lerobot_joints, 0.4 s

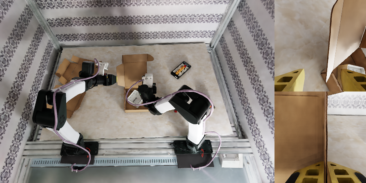R joints 46 108 41 45 46 14, 377 -72 102, 96 -1 -26, 0 -100 3, 1. L joints -8 95 53 -3 36 -9, 383 130 116, 44 -68 -58, -45 -73 51, 42. Camera -169 -28 936, 49 2 -87, -1 -100 -2
{"right_j1.pos": 46.3, "right_j2.pos": 107.8, "right_j3.pos": 40.7, "right_j4.pos": 44.5, "right_j5.pos": 45.9, "right_j6.pos": 14.2, "right_grip.pos": 1, "left_j1.pos": -8.2, "left_j2.pos": 94.7, "left_j3.pos": 52.5, "left_j4.pos": -3.2, "left_j5.pos": 36.1, "left_j6.pos": -8.7, "left_grip.pos": 46}

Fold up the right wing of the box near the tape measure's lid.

{"right_j1.pos": 46.3, "right_j2.pos": 107.8, "right_j3.pos": 40.7, "right_j4.pos": 44.5, "right_j5.pos": 45.9, "right_j6.pos": 14.2, "right_grip.pos": 0, "left_j1.pos": -14.1, "left_j2.pos": 100.0, "left_j3.pos": 57.3, "left_j4.pos": 1.8, "left_j5.pos": 31.1, "left_j6.pos": -14.1, "left_grip.pos": 46}
